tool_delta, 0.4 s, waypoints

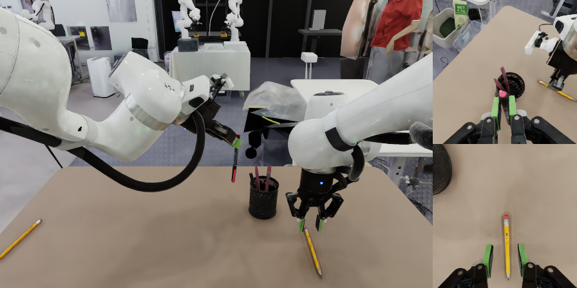R 239 543 592, -1 99 -10, 100 1 -4, 34. L 45 354 698, 70 65 29, 52 -18 -84, 10. Camera 593, 0 46 89, 100 1 0

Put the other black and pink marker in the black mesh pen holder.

R499501501500500500501 L535521556496512512491
